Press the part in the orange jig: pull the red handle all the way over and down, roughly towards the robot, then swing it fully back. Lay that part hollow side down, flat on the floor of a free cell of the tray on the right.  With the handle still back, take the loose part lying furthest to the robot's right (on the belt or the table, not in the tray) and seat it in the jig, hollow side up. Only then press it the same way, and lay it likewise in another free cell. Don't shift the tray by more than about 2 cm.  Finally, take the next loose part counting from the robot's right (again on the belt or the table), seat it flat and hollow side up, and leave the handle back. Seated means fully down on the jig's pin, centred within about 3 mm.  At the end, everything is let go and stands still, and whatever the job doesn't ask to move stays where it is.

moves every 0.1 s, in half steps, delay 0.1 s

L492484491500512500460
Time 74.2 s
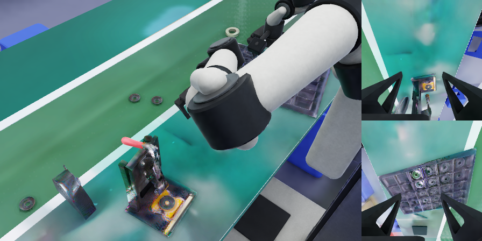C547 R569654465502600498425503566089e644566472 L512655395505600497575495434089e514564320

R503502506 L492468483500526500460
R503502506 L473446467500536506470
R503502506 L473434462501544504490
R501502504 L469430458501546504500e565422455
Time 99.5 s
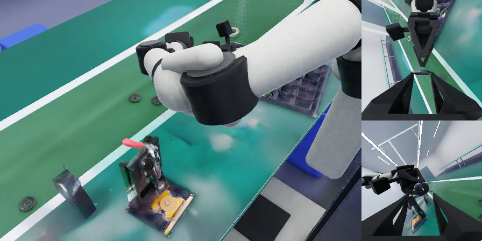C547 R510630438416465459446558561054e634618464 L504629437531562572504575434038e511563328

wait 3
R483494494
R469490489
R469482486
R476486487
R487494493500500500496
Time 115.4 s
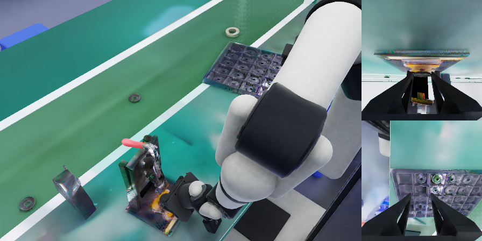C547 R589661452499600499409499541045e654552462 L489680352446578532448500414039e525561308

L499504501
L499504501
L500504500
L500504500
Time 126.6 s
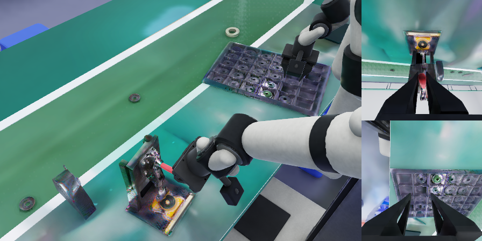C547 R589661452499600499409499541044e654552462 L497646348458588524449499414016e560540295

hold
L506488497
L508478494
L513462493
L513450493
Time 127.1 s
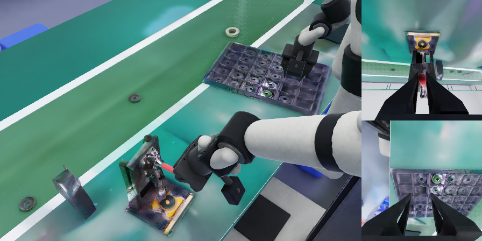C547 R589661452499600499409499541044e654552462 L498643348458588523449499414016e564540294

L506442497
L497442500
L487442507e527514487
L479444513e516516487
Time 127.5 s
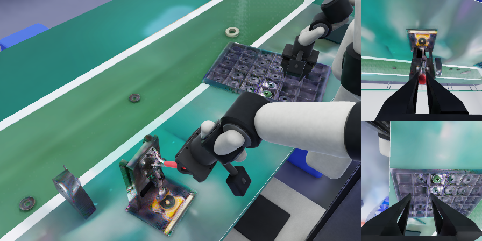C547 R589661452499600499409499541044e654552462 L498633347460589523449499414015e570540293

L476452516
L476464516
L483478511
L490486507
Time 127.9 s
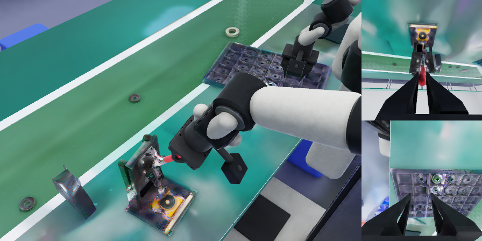C547 R589661452499600499409499541044e654552462 L495628349460589523449499414016e571541292

L493490504501502501514
L493490504501502501511
L496494501501500501505
hold
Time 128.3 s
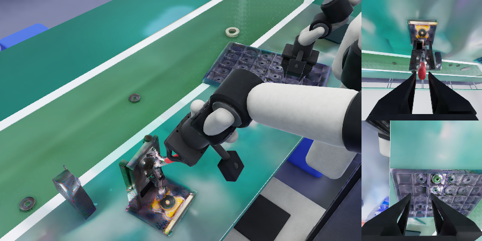C547 R589661452499600499409499541044e654552462 L494627350459588524448499414026e571541292

hold
hold
L518510490
L534520480503500503500
L544524476504500504500e566530487
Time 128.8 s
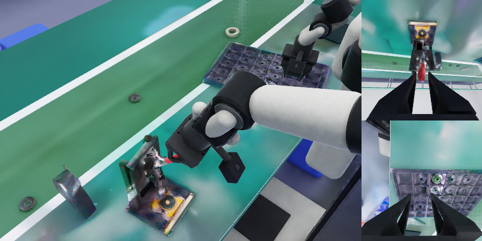C547 R589661452499600499409499541044e654552462 L497629347458588524449499414026e574542291

L541518479506500506500e569536487
L520504489503500506495
L503498497501500504495
L500496508501502501495
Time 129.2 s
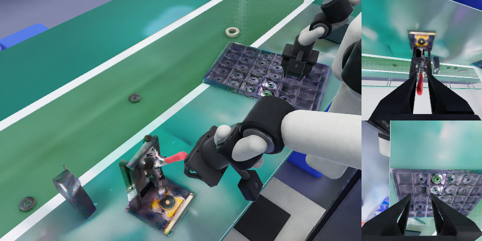C547 R589661452499600499409499541044e654552462 L502632343456586525450500414021e583546290

L501496507501502501495
L501498507500502500495
L501498507500502500495
L501498504500500500495
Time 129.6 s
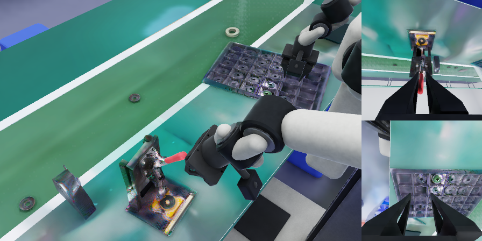C547 R589661452499600499409499541044e654552462 L502632344456586525449500414013e583546290

L500500503500500500495
hold
hold
hold
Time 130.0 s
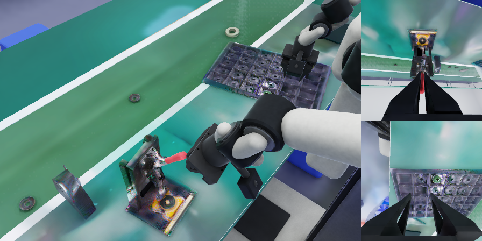C547 R589661452499600499409499541044e654552462 L503631344456586526449500414007e583546290

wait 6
L489486506
L479474513499502499500
L469460517493502493500
L465452521492502489500
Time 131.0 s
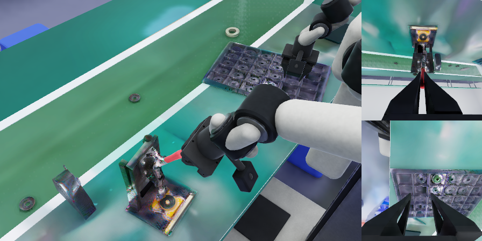C547 R589661452499600499409499541044e654552462 L499626347459588525449501414007e578544290

L455454525492502489500e426486505
L458470525492500486500e418488511
L450476530490502487500
L445480532490502490500
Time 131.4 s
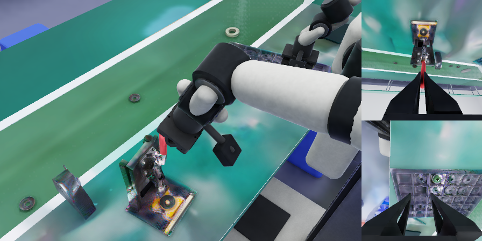C547 R589661452499600499409499541044e654552462 L488617353465591521449501414007e563541293

L452504531489502486500
L452514531490502484500
L453528530490502484500
L458538528490502484500
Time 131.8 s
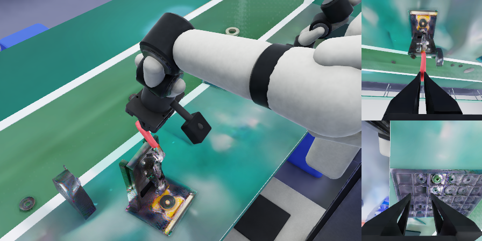C547 R589661452499600499409499541044e654552462 L477617360473595516448500414007e545540300

L466548523489500483500
L473552518489500483500
L482556513489502483500
L487560510490502484500
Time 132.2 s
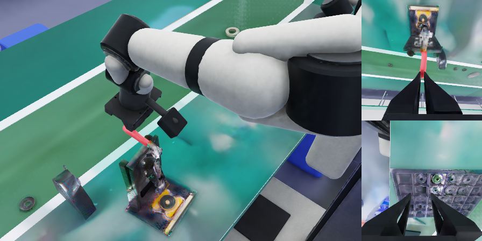C547 R589661452499600499409499541044e654552462 L470625364483598510449500414007e532543308

L494552506493502490500
L500544500496502493500
L499524496
L500510494
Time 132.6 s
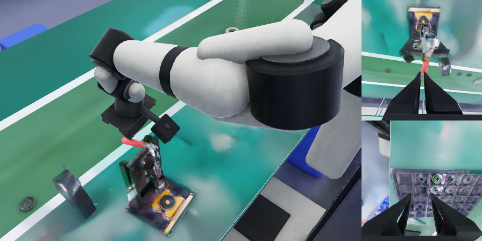C547 R589661452499600499409499541044e654552462 L469633365488599507448500415007e526546312

L500488497500500500513
L500474497500500500513
L500452497500500500531
L497436494499498501525
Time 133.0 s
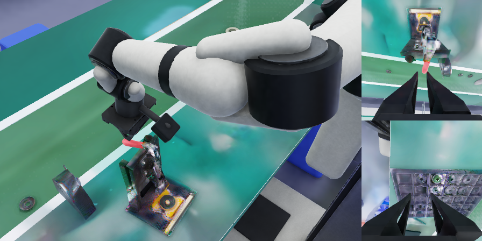C547 R589661452499600499409499541044e654552462 L470629366489599508447501415030e526546312

L494446492499498501519
L496460490499500501508
L497482489
L497492492
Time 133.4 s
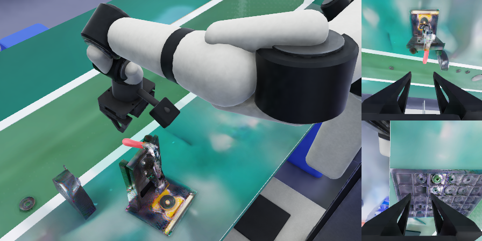C547 R589661452499600499409499541044e654552462 L469621367488599508447501415049e527544311

L499498490
L499498490
L499498490
L499498490
L499498493
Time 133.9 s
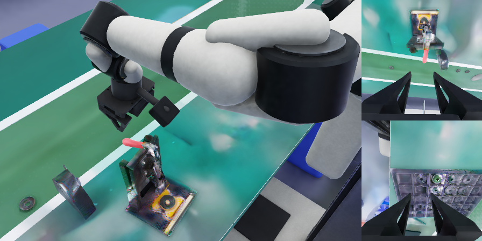C547 R589661452499600499409499541044e654552462 L469621366488599508447500415049e528544311

L500500494
hold
hold
hold
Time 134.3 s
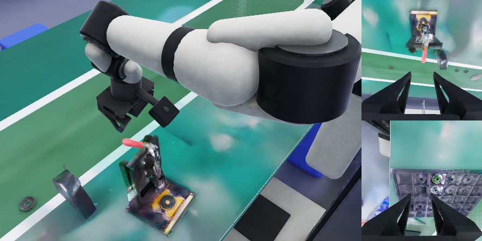C547 R589661452499600499409499541044e654552462 L469621366488599507447500415049e531543309

hold
L524498484503500503500
L551498469506500508500
L585502452511498517500
L601504442516498521500
L605522438517498523500
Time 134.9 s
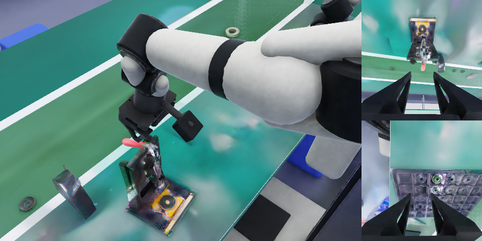C547 R589661452499600499409499541044e654552462 L485623356479597512447499415049e547541300

L595538442518498527500
L576572461520500526500
L551592475521498527500
L520598494517500523500
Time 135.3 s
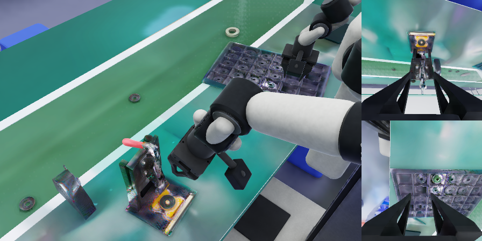C547 R589661452499600499409499541044e654552462 L500638345460589521449498414049e569544291

L503594508516502518500
L477586514511506520500
L484588518508506511500
L476582524504504510500e346510555
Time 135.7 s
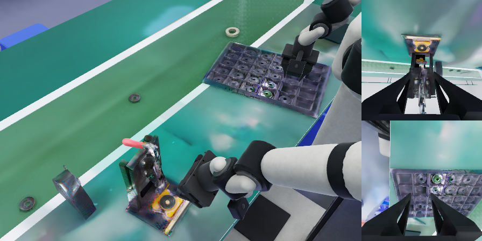C547 R589661452499600499409499541044e654552462 L498656346449580530450500413049e557547295

L476582527506504508500e350532562
L490586524
L499588513499502493500
L491564517
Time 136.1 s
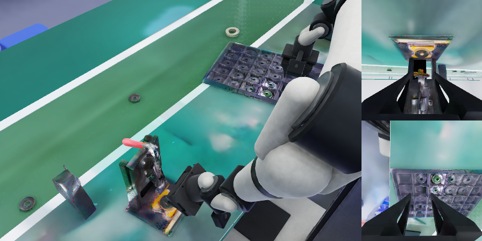C547 R589661452499600499409499541044e654552462 L492671349446578531449499414049e534552304

L490546524
L503530511
L507514504
L501502504
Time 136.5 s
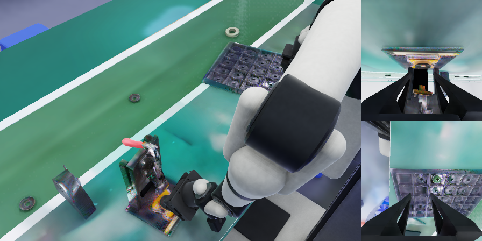C547 R589661452499600499409499541044e654552462 L491677351446578532448500414049e527558308

L501502504
L501502504
L501502504
hold
hold
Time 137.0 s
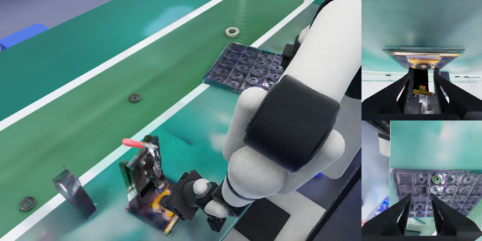C547 R589661452499600499409499541044e654552462 L491677352446578533448500414049e526558308

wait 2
L487510504
L475520506
L483520508
L503520506
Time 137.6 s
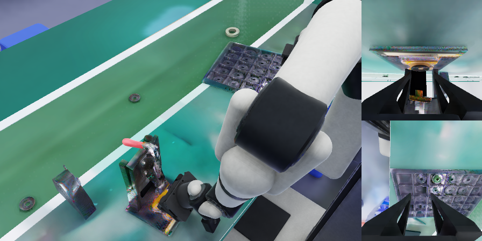C547 R589661452499600499409499541044e654552462 L486680352445577531449499414049e525560309

L507512504
L506506500
L503500503
L503500503
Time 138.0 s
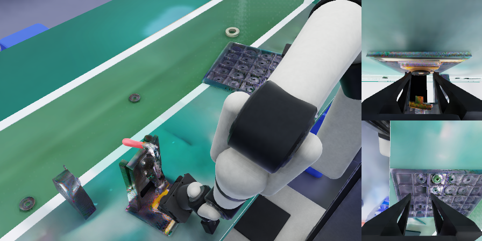C547 R589661452499600499409499541044e654552462 L487681352445578531449499414049e523562310

L504500504
L503498503501502499478
L503500503500502500478
L500500500499500501489
L499500499499500501489
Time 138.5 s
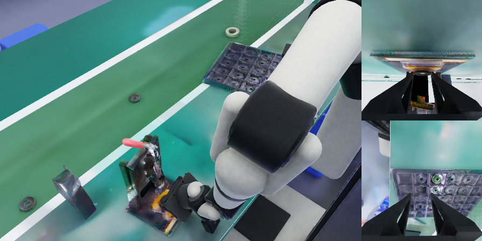C547 R589661452499600499409499541044e654552462 L488681353446578533448500414039e523562310

L499498499500500500489
hold
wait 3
R480492497486506506511 L508482497
R460486494472514511511 L517464492
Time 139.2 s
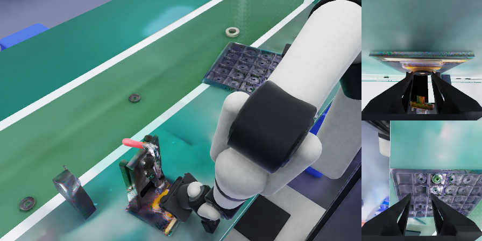C547 R588661450498600495409500542048e654552462 L488681353446578533448500415039e526560309

R438478500458522520507 L542442489503500494490
R434480490443528525500 L562430489504498490490
R424476494439532527500 L572422527510498479490
R425478493438532525500 L568418562514496472490
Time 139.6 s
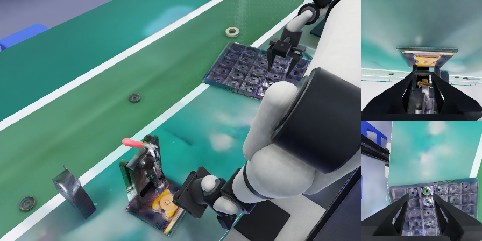C547 R572654450476589462418503557055e653555464 L501670352454583533449506414039e536551303

R421476491439530527500 L546420601520496472490
R419476484438528528500 L529428612518498473490
R418476486436528527500 L521438620514500472490
R418476486436528527500 L518442626514498469490
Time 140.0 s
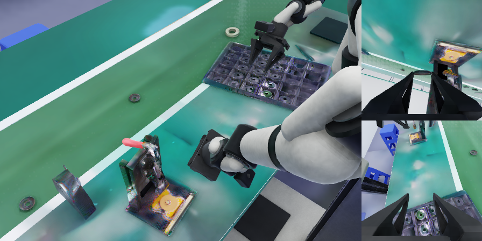C547 R554647450449558437431515570055e649563469 L508655373471586542456527414039e542546301

R415474483436528527500 L511446627517500466490
R417472481436526527500 L508450627518500462490
R418472480436526527500 L500452624518500456490
R418472477435528528500 L490456620518500453490
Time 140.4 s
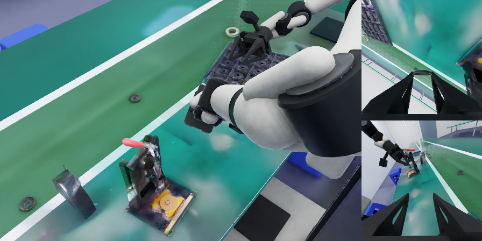C547 R536640448427516433441534573055e642579473 L508643399493584554468549419039e531549308

R421472472435528528500 L487460620520500449490
R421472469436526530500 L486460622523500446490
R422472467446522525500 L484458620524498445490
R424472466455520520500 L486460616523498446490
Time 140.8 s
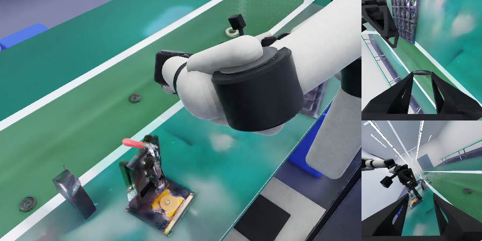C547 R520633443418474450444553564055e635597472 L502633423520572566492569428039e517556320

R436476473476512510500 L508478588514500466490e460552548
R451482479492504503500 L528494559506502486490e479534527
R476492493 L530504527501504493490
R490496501 L513502510
